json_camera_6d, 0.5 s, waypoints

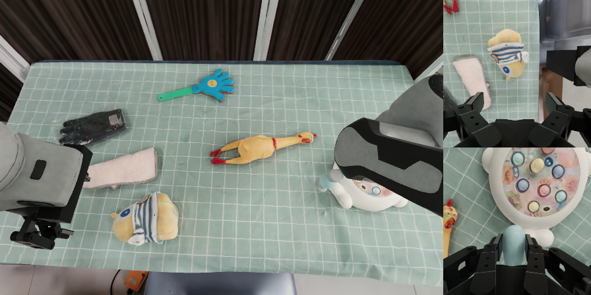R 335 50 672, 0 41 91, 51 79 -35, 30. L -249 97 442, 0 42 91, -8 90 -42, 85. Camera 761, 0 -41 -91
{"right": {"position": [0.335, 0.050, 0.672], "rotation": [0.862, -0.462, 0.211, 0.507, 0.785, -0.354], "gripper": 0.030}, "left": {"position": [-0.249, 0.097, 0.442], "rotation": [0.996, 0.076, -0.036, -0.084, 0.904, -0.420], "gripper": 0.085}}

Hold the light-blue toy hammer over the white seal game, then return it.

{"right": {"position": [0.270, 0.069, 0.678], "rotation": [0.861, -0.465, 0.206, 0.509, 0.784, -0.355], "gripper": 0.000}, "left": {"position": [-0.249, 0.097, 0.442], "rotation": [0.996, 0.076, -0.036, -0.084, 0.904, -0.420], "gripper": 0.085}}
